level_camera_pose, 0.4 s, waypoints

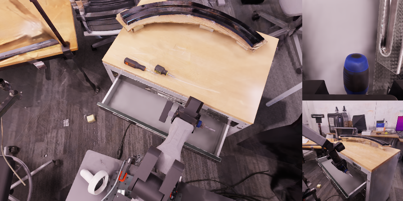R 180 860 212, 18 93 32, 41 -36 84, 33. Camera 770, -2 94 35, 100 2 0
R545715303518593532541464584033

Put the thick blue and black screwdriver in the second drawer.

R546730305517592535540461583014
